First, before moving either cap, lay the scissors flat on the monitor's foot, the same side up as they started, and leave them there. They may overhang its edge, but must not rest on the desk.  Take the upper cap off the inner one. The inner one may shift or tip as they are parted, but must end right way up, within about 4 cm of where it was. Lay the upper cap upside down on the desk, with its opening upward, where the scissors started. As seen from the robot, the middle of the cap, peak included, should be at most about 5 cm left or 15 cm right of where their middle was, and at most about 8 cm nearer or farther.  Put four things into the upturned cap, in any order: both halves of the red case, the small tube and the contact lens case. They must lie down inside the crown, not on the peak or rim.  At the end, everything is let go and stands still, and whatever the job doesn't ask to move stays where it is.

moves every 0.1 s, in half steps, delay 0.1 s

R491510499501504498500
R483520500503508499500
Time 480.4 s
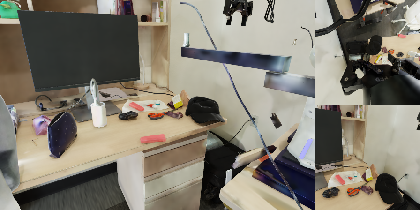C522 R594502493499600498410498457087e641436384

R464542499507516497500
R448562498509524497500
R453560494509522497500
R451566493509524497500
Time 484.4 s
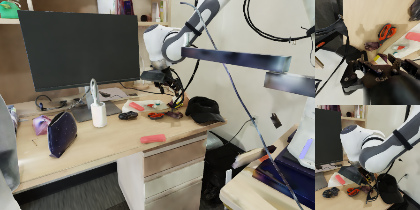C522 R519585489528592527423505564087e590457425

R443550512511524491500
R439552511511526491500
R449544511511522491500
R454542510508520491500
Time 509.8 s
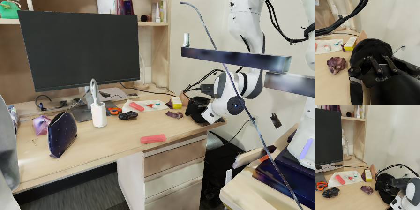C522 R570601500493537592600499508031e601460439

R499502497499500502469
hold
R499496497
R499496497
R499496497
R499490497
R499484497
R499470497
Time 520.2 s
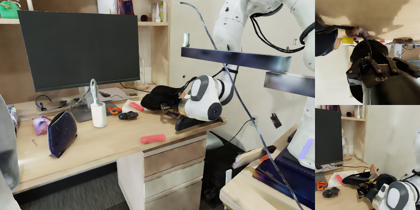C522 R514594491452524584414504450044e598471448

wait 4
R503498492
R506498487
R513498475
R520500460
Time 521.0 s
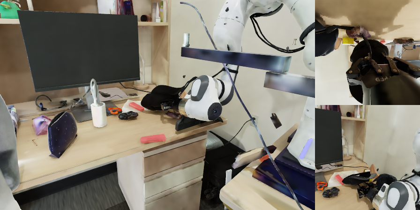C522 R514594492452524584414504450044e598471448

R530500446
R536498435503502502500
R539502427505502503500e492508502
R539506422507504505500e485520507
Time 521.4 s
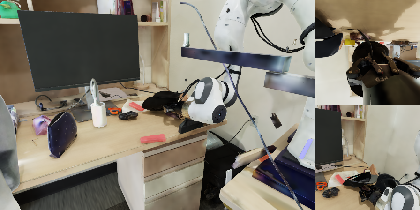C522 R517596486451524584414504449044e598472448

R541516424509506504500
R542526425511506505500
R541536426511508505500
R542542429511508505500
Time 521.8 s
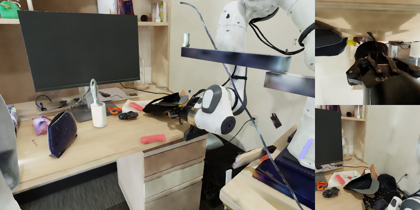C522 R523597477452518586414505450044e595476449

R543546430510512502500
R546548430509514501500
R547542425506516499500
R549536422502518497500e464588509
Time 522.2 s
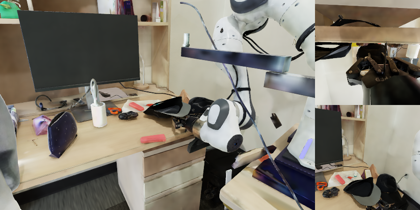C522 R528603467455513588411506454044e588486451

R551530419501520496500e475590515
R557530403497520493500
R500500500500500500500
R500500500500500500500
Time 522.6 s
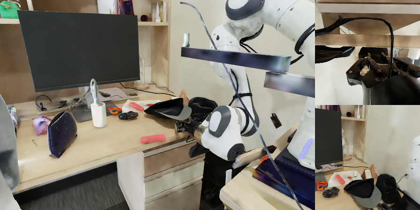C522 R530604465459510590409506458044e585492451

R502502501
hold
hold
R501504498495502497506
R501504498492502494506
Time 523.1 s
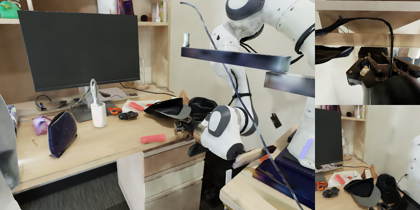C522 R530604466458509590410506458044e586491452

R501508498484502491506
R503506499477502487500
R506502495474502485500e558452518
R512498489471502482500e567446520
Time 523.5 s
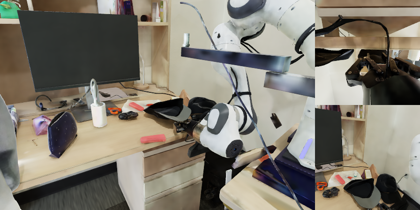C522 R529607465459517590409505458050e588490453

R523498474473502483500
R531502463473502483500
R535502449479502485500
R538502439483502486500e528490509
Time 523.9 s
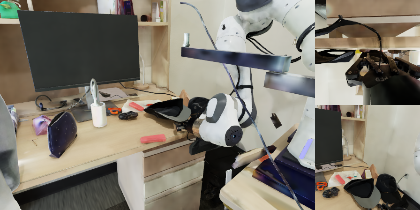C522 R531608463463532587409504459050e596486456

R538498434487502486500e521500512
R540496432491502489500
R537480443490504490500
R534462451490506490500
